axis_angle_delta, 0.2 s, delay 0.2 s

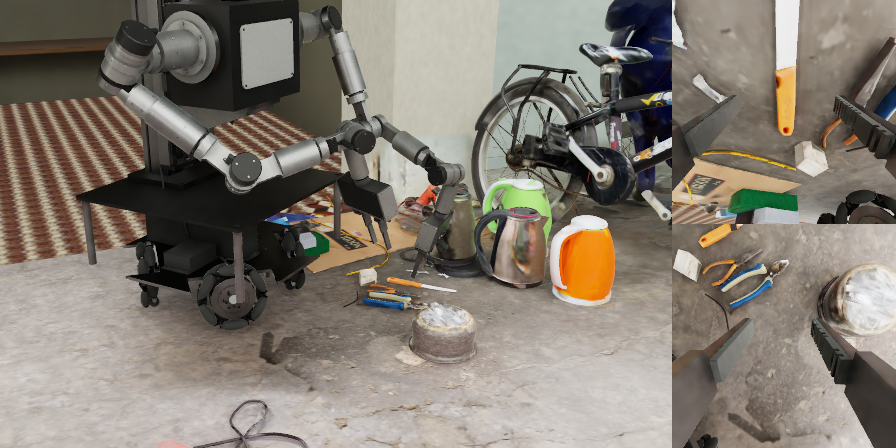R 441 72 235, 15 31 -94, 91 -41 1, 46. L 430 352 55, -30 -2 -95, 7 -100 0, 76. Base. Camera 1184 -1517 919, -45 82 -34, 88 48 0

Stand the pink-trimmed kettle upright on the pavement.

right position: 0.0 0.0 0.0; gripper: 4.6
left position: -0.1 0.0 0.4; rotation: -0.88 -0.07 0.46 0.1; gripper: 7.6
base: 0.0 0.0 0.0
